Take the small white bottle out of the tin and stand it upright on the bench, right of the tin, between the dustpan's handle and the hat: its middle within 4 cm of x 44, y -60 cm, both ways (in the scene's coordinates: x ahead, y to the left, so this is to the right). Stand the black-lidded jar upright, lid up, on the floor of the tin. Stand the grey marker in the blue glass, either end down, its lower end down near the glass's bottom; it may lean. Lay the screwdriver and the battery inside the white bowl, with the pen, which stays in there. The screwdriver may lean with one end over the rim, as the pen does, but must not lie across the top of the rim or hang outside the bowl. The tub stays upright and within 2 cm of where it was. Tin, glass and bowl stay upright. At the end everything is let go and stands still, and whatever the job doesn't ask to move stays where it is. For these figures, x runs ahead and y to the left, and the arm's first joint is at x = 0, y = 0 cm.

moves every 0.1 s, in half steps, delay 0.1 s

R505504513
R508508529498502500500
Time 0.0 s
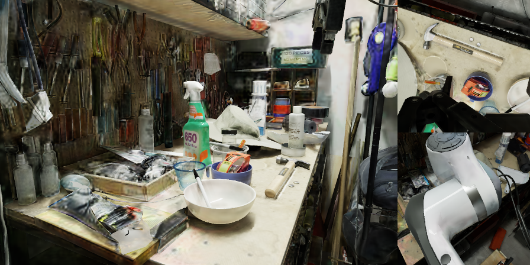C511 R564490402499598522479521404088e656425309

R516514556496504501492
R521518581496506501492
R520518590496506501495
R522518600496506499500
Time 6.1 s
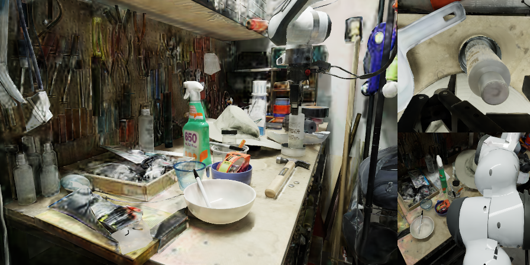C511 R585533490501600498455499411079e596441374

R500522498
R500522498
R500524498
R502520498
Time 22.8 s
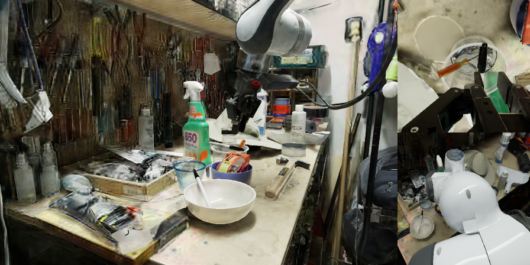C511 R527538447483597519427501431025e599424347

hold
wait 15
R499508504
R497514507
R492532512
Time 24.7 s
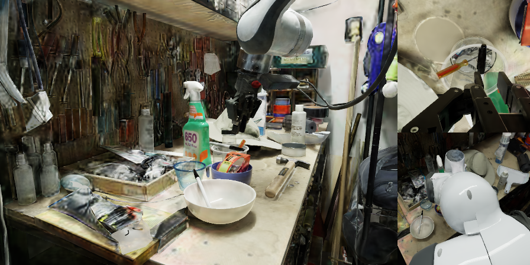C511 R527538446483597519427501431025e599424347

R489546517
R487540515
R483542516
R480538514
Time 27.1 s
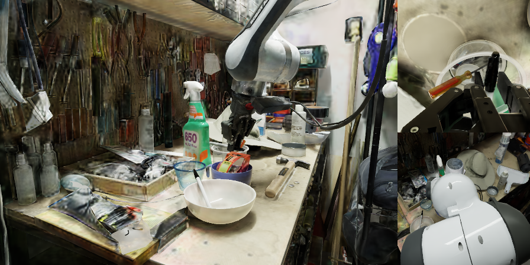C511 R524553451483597519428501431025e589431353

hold
R500500498500502500475
R500500498500502500475
R500500498500502500479
R500500498500502500489
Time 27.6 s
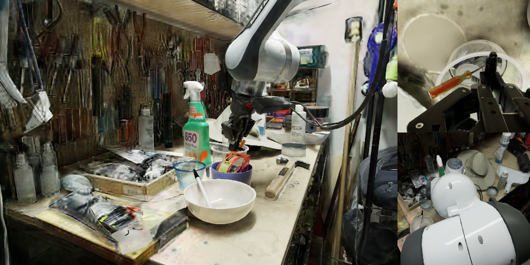C511 R524553451483597519428501431011e589431353

R500500498500502500489
R500500498500502500489
hold
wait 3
R504494491
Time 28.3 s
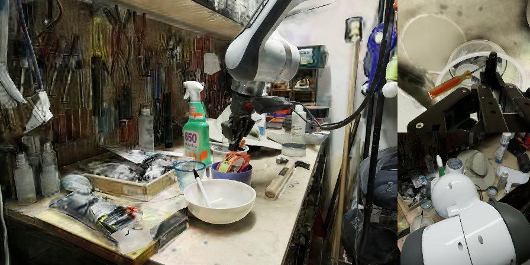C511 R524553451483597519427500432011e589431353

R511488485
R523470465
R537452443
R547430419497496496490
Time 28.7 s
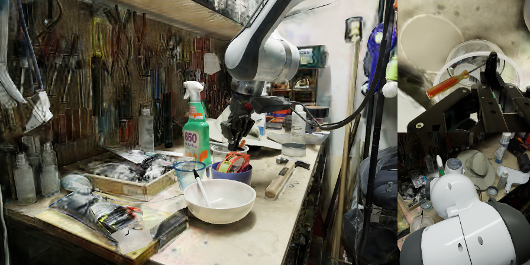C511 R524552449483597519426500432011e590430352

R553412399495492495490
R532410389487486486490
R512416387481480479490
R483434399479478476490
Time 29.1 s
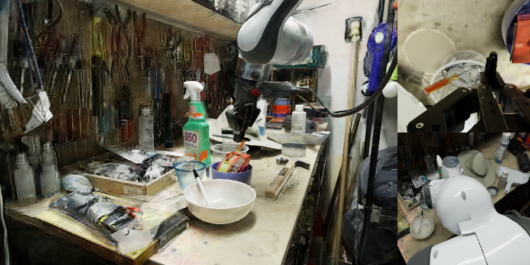C511 R527542439486598517429502429011e599424346

R463452418478476472490
R455468442482480473490
R446480454484480471490
R439488463486480470490
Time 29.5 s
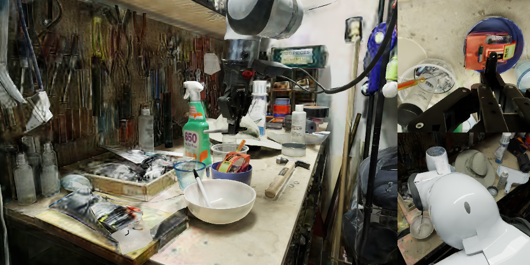C511 R520534424494600505438500422011e601423343

R434492465485480468490
R449496480491484475490
R452496483491484477490
R458494484490486480490
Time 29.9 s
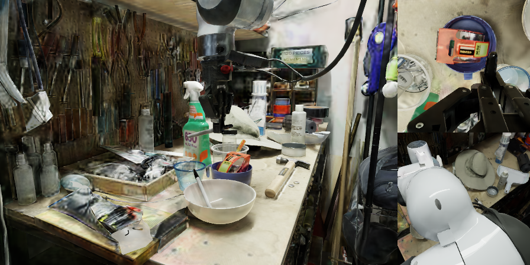C511 R510533417504600498445501417011e593426344

R462492483490486480490
R462490485490488482490
R467492486491488484490
R476494491491490487490
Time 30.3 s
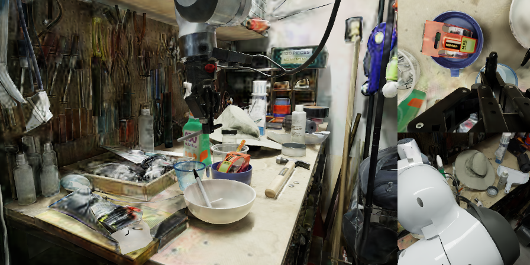C511 R504532414512599495449502414011e586430345

R480494494492490489490
R484494493492492491490
R486492493492492491490
R486492491492492491490
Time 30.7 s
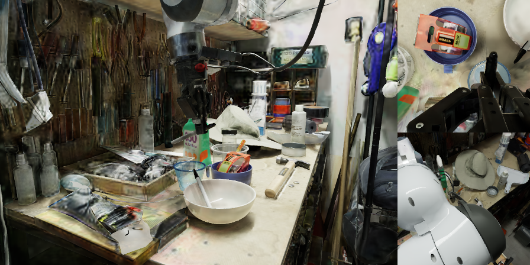C511 R501532412516598493452502413011e581433346

R485492489492492491490
R490494492493494493490
R495494495493496495490
R500494498493496497490
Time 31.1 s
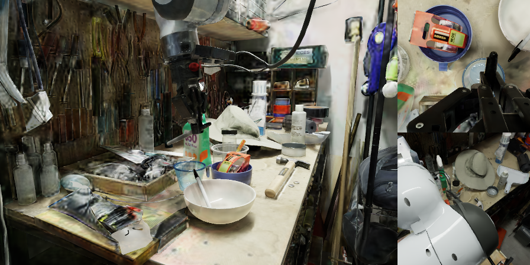C511 R498532411519598492453502412011e579435347

R504494497495496497490
R506494499495496497490
R506494499495496497490
R504494499
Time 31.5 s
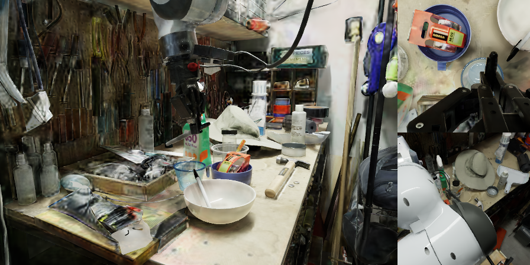C511 R498532411520598492454502411011e578435347

R502496502
R503500504
R503502504
hold
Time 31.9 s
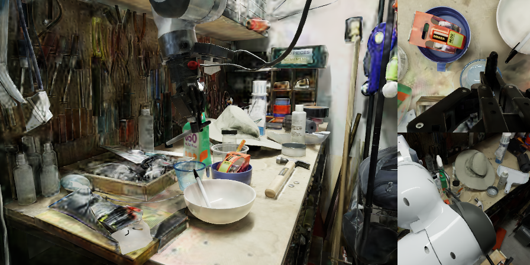C511 R498531411520597490455501411011e578435347

hold
hold
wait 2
R504498497497500495490
R505498495494500491490
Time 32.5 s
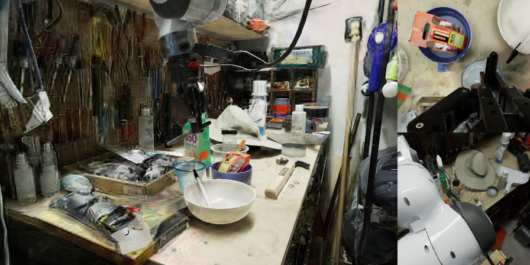C511 R499531411521597490455500411011e577436348

R511498492489500478490
R514502491485500468490
R517504492481500459490
R515508495479500455490
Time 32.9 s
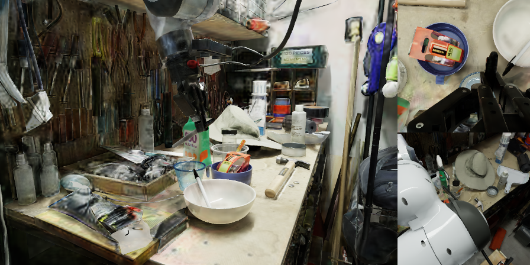C511 R502530408531594484455500411011e574440349

R510518498481500457490
R504530501481500459490
R495548505488500472490
R489558508492500483490
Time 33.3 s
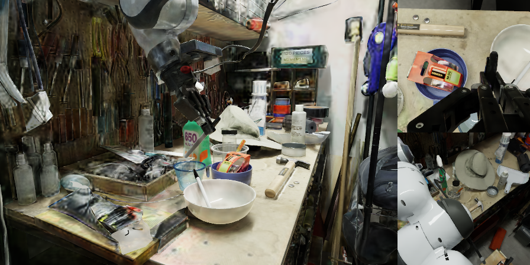C511 R506531405551582474455500411011e564452355

R488556511496500491490
R491540508
R491528506
R493520504
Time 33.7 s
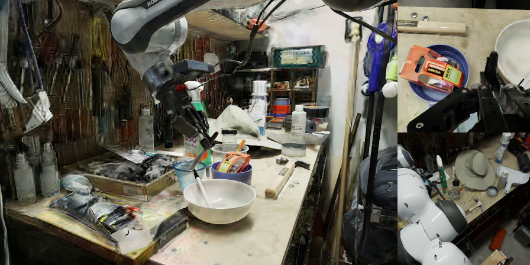C511 R506540406556578472456500410011e559463358

R492518502
R494518501
R495520503
R493520504
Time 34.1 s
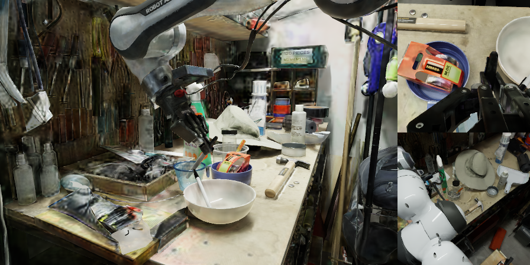C511 R505543406557577472456500410011e559465359

R493520506
R491520506
R491516506
R491514506
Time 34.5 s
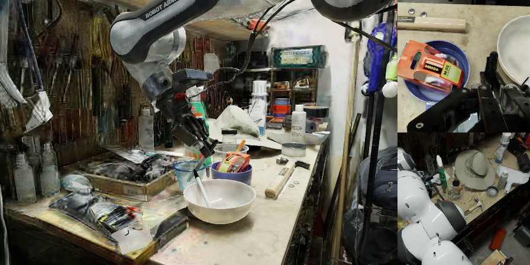C511 R506544406557577471456500410011e558466359

R491510506
R491508506
R491508504
R491508504
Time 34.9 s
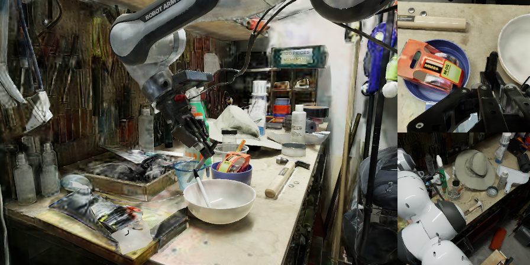C511 R506545406557577471456500410011e558466359

R493506504
R496504503
hold
hold
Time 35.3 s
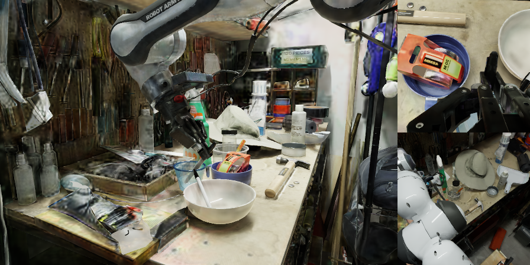C511 R504546407556578472456499410011e558466359

hold
hold
hold
hold
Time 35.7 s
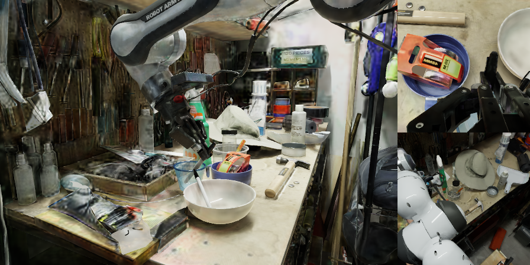C511 R504546407555578471455500411011e558466360

hold
R502500500502500498520
R502500500502500498520
R502500500502500498518
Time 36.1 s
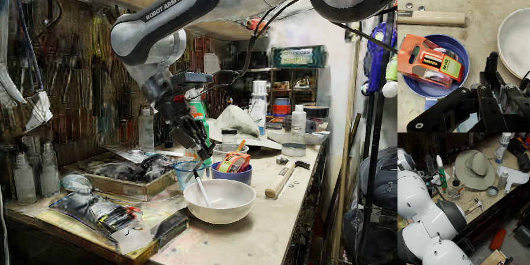C511 R504546407555578471454500411017e558466360

R502500500500498500509
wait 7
R493486506
R486474509501498504500
R476452521503498514500e507490507
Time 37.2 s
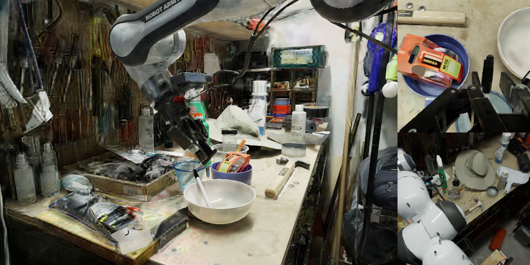C511 R504546407556578472455500411030e558466359

R472434532504496522500
R492432540504496532500
R516436546506496542500
R544446544505496546500
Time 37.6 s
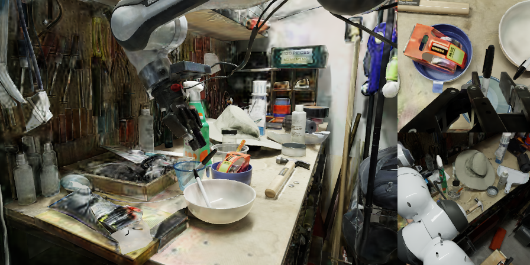C511 R499540412547585477457499410030e561461359

R568452535504496548500
R583460528502494549500
R588466523502494549500
R584476530501496543540
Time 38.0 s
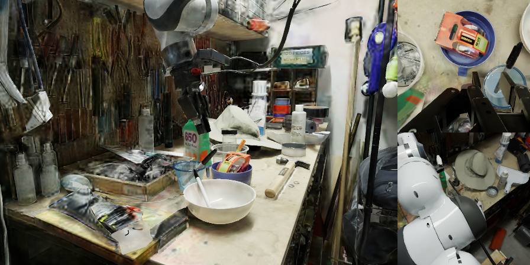C511 R504533422527595484462495408030e573444356

R576482540497498537540
R557486539496500529540
R546490554497502525531
R536492566499502523521
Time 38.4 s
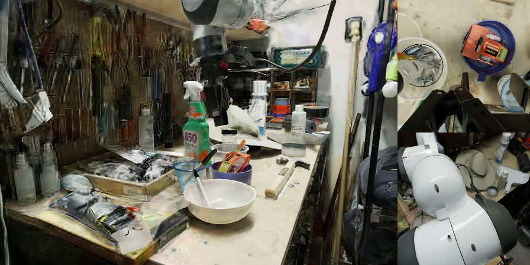C511 R515531430513598486466491406058e585434354

R532492575499502523511
R527492584498502521500
R523494591498502519500
R517496594499502516500
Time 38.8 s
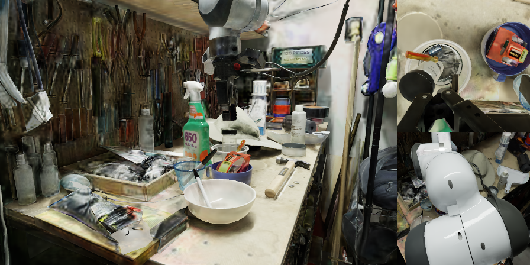C511 R522530440505599486467489406074e588433357

R502498598498502513500
R490502592498502509500
R484504581497502507500
R482504569
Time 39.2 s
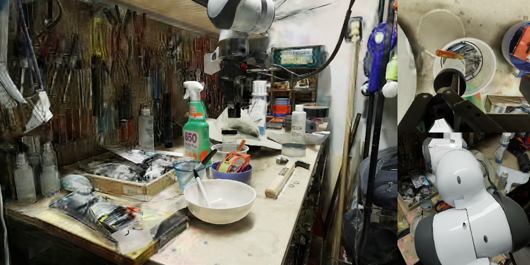C511 R525530452501599487467488406074e588436362

R483502557
R485498546
R486496540495500503500
R487494535495500503500
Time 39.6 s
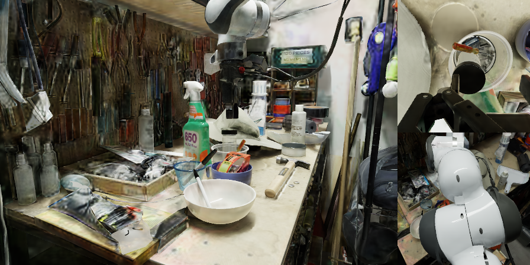C511 R525532458501599488467489406074e585441366

R488494533495500505500
R488496531495502505500
R490496531495502505500
R489496525495502505500
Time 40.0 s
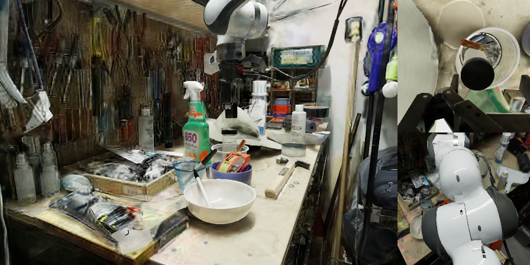C511 R524532462501599488468489406074e584443368

R490496518495500505500
R488494513495500503500
R489494508495500503500
R489494508495502503500
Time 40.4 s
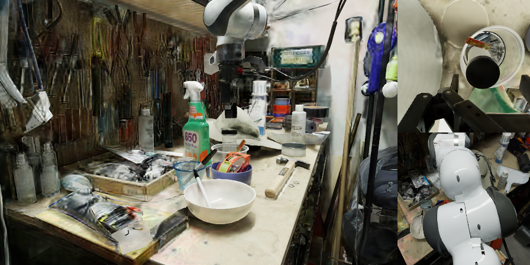C511 R524532464501599488468489406074e584445370

R491494508495502505500
R492494510497502505500
R496496509
R497496507
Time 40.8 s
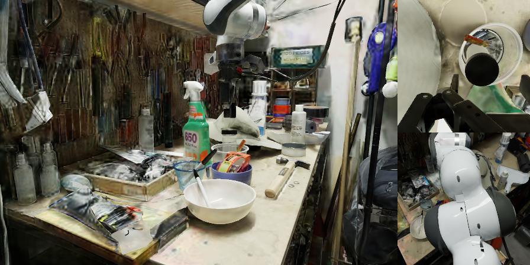C511 R523532464499599486467486406074e583446371

R498498502
hold
hold
hold
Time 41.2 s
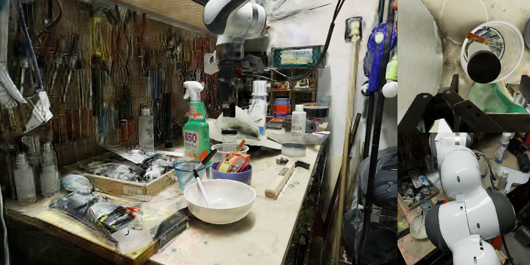C511 R523531465499599486467486407074e583447372

hold
R502508498
R501516496
R501534494
R500548492
R500550492
R498548492
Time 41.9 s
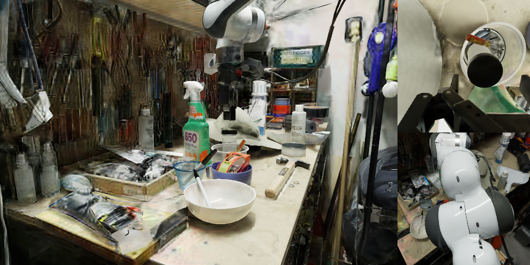C511 R523535464499599485467485407074e582448372

R498540492
R496532493
R498528492
R498526492
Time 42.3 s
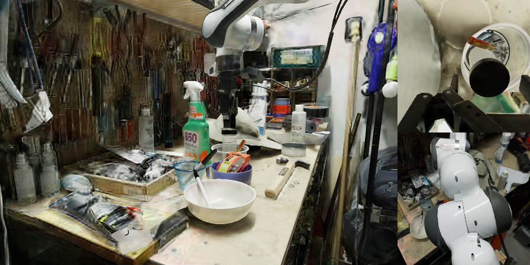C511 R523540464500599485467485407074e581449372

R499520494
R497520495
R497522495
R497520495
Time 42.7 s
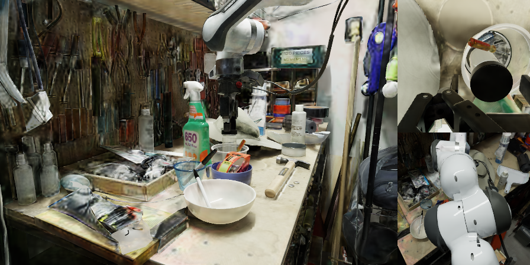C511 R523543464500599485467485407074e581449372

R497516495
R497510495
R497508495
R497506495
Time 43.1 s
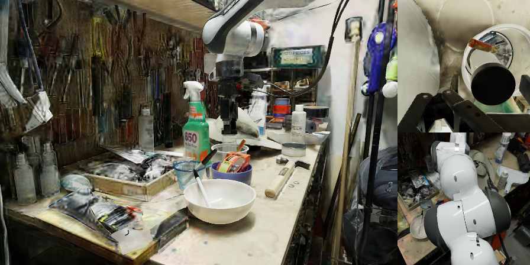C511 R523544464500599485467486407074e581449372

R498504492
R500500492
R500494492
R501492494
